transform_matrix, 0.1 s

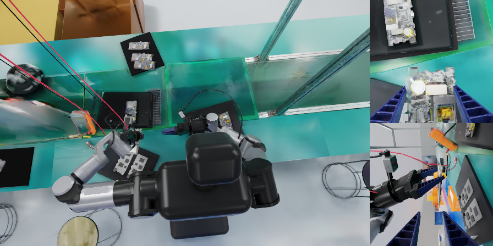R 308 160 172, 0 100 0, 0 0 -100, 35. L 326 333 145, 45 -6 -89, -16 -99 -1, 71. Camera 0 55 1288, 30 -2 -95, -9 -100 -1
right matrix: 1.000 0.003 0.000 0.308 0.000 0.001 1.000 0.160 0.003 -1.000 0.001 0.172; gripper: 0.035
left matrix: 0.879 -0.156 0.450 0.326 -0.142 -0.988 -0.065 0.333 0.454 -0.007 -0.891 0.145; gripper: 0.071

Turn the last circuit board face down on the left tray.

right matrix: 1.000 0.003 0.002 0.308 -0.002 0.001 1.000 0.160 0.003 -1.000 0.001 0.172; gripper: 0.036
left matrix: 0.868 -0.087 0.489 0.338 -0.076 -0.996 -0.042 0.298 0.491 -0.001 -0.871 0.161; gripper: 0.030
